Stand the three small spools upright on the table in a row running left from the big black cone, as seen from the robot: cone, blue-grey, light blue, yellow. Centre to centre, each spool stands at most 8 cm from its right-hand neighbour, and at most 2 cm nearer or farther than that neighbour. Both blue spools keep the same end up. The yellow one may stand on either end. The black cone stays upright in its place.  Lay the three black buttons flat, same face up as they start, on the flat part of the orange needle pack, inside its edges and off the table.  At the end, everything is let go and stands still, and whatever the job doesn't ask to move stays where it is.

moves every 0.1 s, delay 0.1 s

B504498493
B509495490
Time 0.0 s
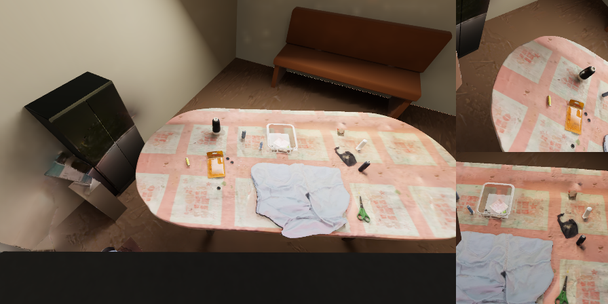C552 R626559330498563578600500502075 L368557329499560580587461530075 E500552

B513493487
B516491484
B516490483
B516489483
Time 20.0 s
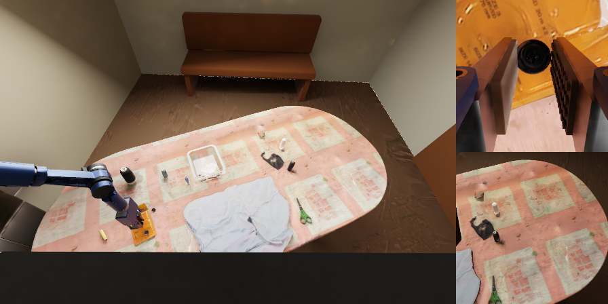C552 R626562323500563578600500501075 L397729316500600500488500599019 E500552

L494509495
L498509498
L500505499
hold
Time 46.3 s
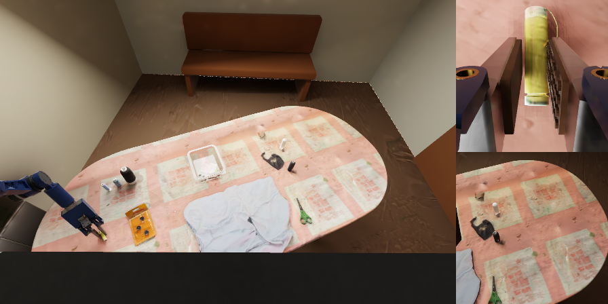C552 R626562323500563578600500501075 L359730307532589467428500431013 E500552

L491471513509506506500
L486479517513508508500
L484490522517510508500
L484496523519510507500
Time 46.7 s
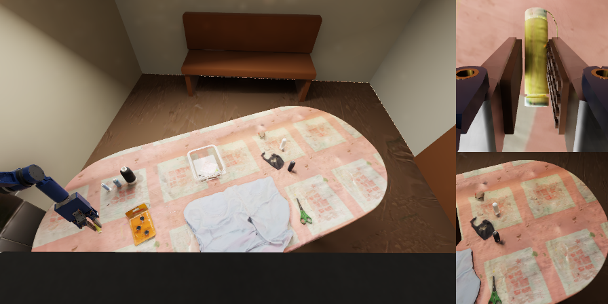C552 R626562323500563578600500501075 L355723316519597483420505440013 E500552

L483499525521509507500
L482500523522508509500
L482500523522506510500
L483500523523506509500
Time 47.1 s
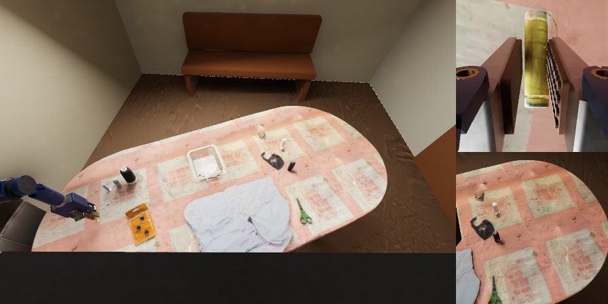C552 R626562323500563578600500501075 L347723328506599515412512453013 E500552

L484501523523506508500
L484502521524507511500
L484502522526509516500
L484503518526510517500
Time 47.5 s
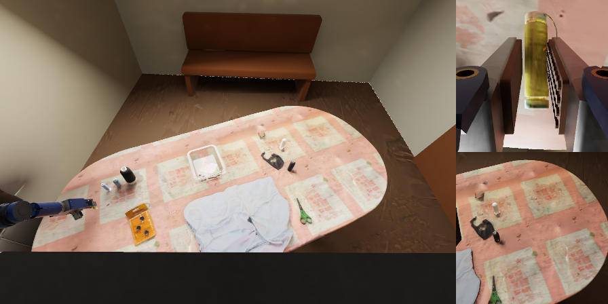C552 R626562323500563578600500501075 L340722340493585553405512469013 E500552

L486503520527512516500
L489504517524511512500
L492506514520510508500
L494508515514507505500
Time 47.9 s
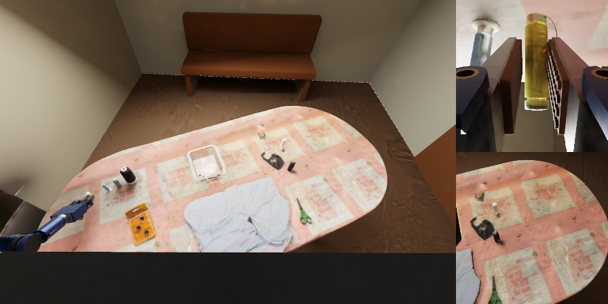C552 R626562323500563578600500501075 L333722350491557581401501488013 E500552

L497512514510504502500
L499513514507502501500
L501515512504501501500
L501511507
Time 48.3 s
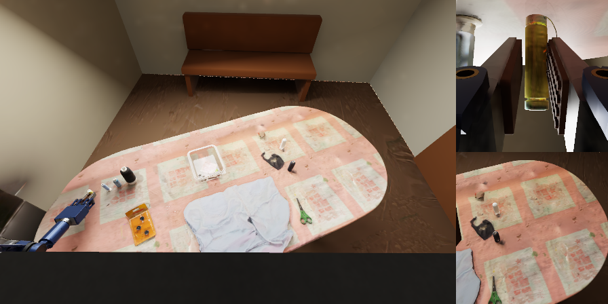C552 R626562323500563578600500501075 L331727355492548587400500491013 E500552

L503508502
L501504501
hold
hold
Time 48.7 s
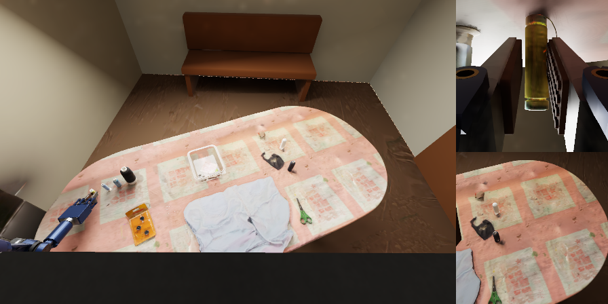C552 R626562323500563578600500501075 L332729356492547588400500491013 E500552

hold
L500500500500500500523
L500500500500500500523
L501496493500500500517
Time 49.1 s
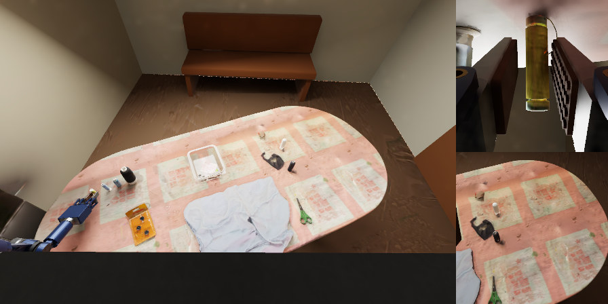C552 R626562323500563578600500501075 L332729356492547588400500491033 E500552

L501493487
L499487480
L501483474
L500474471
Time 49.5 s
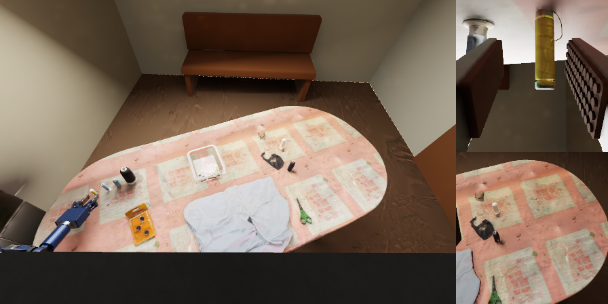C552 R626562323500563578600500501075 L333724349493547588400500492035 E500552

L500468471
L499469475
L500473479
L499481486
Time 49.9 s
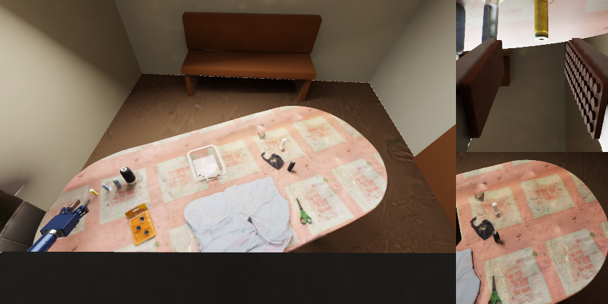C552 R626562323500563578600500501075 L334712338493547588400500492035 E500552

L498489492
L499495496
L500498499
hold
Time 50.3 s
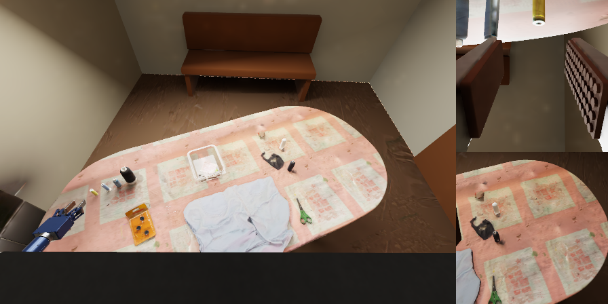C552 R626562323500563578600500501075 L334709336493547588400500491035 E500552

hold
hold
hold
hold
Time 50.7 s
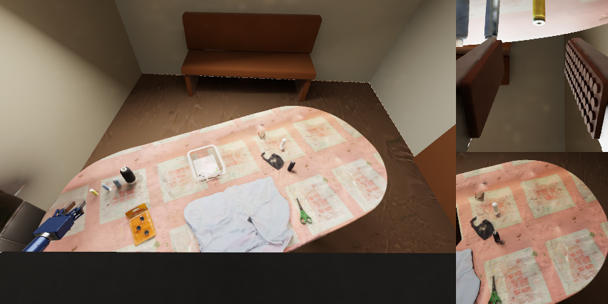C552 R626562323500563578600500501075 L334709336493547588400500491035 E500552

hold
hold
hold
hold
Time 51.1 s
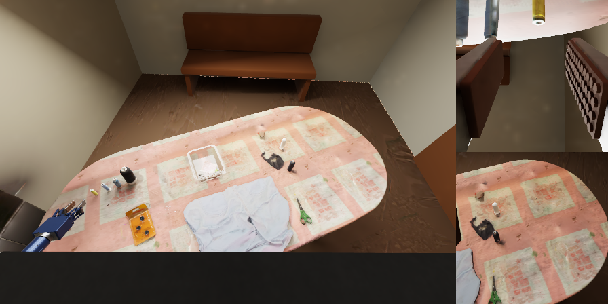C552 R626562323500563578600500501075 L334709336493547588400500491035 E500552

hold
hold
hold
hold
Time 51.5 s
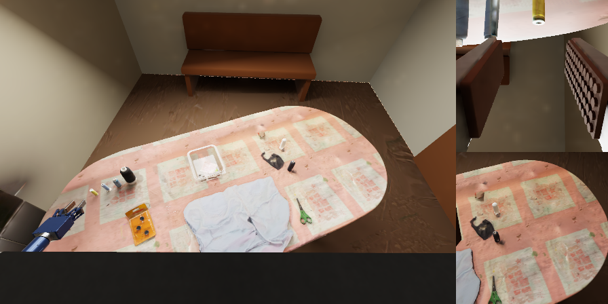C552 R626562323500563578600500501075 L334709336493547588400500491035 E500552

done
